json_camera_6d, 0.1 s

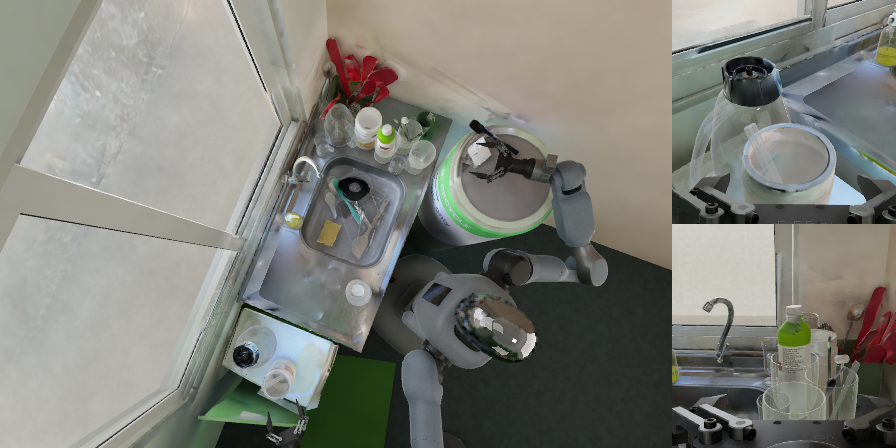R 469 -228 1220, -92 -25 29, 29 -95 13, 103. L -184 619 1207, -35 -69 63, 90 -43 3, 102. Camera 1454, -1 -13 -99
{"right": {"position": [0.469, -0.228, 1.220], "rotation": [-0.241, -0.205, -0.949, 0.294, -0.947, 0.130], "gripper": 0.103}, "left": {"position": [-0.184, 0.619, 1.207], "rotation": [-0.246, -0.583, -0.774, 0.904, -0.427, 0.034], "gripper": 0.102}}

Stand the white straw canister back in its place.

{"right": {"position": [0.469, -0.228, 1.220], "rotation": [-0.241, -0.205, -0.949, 0.294, -0.947, 0.130], "gripper": 0.103}, "left": {"position": [-0.188, 0.614, 1.214], "rotation": [-0.245, -0.583, -0.774, 0.905, -0.424, 0.033], "gripper": 0.103}}
